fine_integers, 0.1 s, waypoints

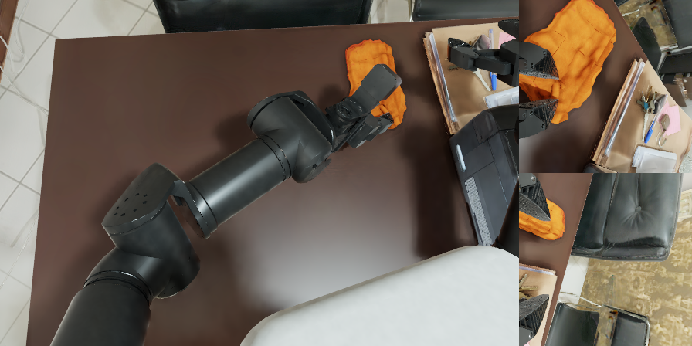R 595 -337 205, 79 20 -58, 27 -96 4, 92. L 533 -216 28, 44 -62 -65, -81 -59 1, 25. Camera 154 64 852, 30 -2 -95, -6 -100 0
59546,-33672,20507,-26840,-4011,-13856,9240,53322,-21569,2789,22685,-11519,10446,2461

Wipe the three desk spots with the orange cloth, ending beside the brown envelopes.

59546,-33672,20507,-26840,-4011,-13856,9240,53671,-21267,2694,22688,-11655,10446,0
